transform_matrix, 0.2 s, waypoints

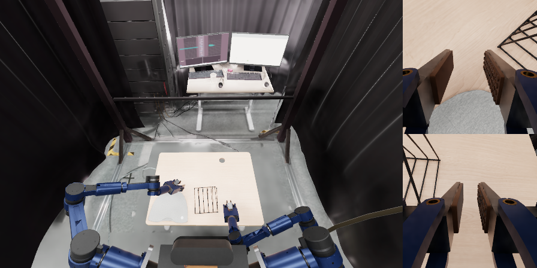R 360 -162 124, 75 -4 -66, 3 -99 11, 15. L 502 161 104, 53 -35 -77, -64 -77 -9, 32. Camera -90 -15 1304, 67 2 -75, 1 -100 -2
right matrix: 0.663 0.034 0.748 0.360 0.102 -0.994 -0.045 -0.162 0.742 0.106 -0.663 0.124; gripper: 0.015
left matrix: 0.558 -0.635 0.533 0.502 -0.540 -0.766 -0.348 0.161 0.630 -0.094 -0.771 0.104; gripper: 0.032

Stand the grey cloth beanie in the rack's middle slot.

right matrix: 0.662 0.041 0.748 0.361 0.113 -0.993 -0.045 -0.167 0.741 0.114 -0.662 0.123; gripper: 0.017
left matrix: 0.589 -0.608 0.532 0.504 -0.514 -0.790 -0.334 0.164 0.624 -0.077 -0.778 0.102; gripper: 0.033
